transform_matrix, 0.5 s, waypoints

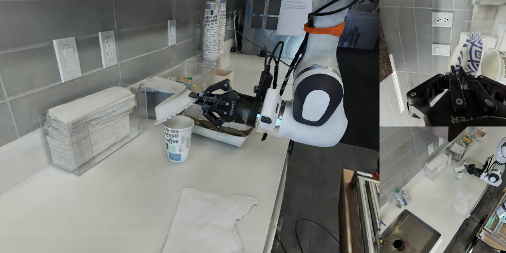R 503 -107 194, 99 12 9, 9 -1 -100, 11. Camera 237 459 435, 39 -80 -46, -89 -45 2
matrix: 0.114 0.092 0.989 0.503 -0.993 -0.011 0.116 -0.107 0.021 -0.996 0.090 0.194; gripper: 0.011

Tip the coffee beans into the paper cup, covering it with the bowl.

matrix: 0.131 0.085 0.988 0.508 -0.991 0.017 0.131 -0.106 -0.005 -0.996 0.086 0.192
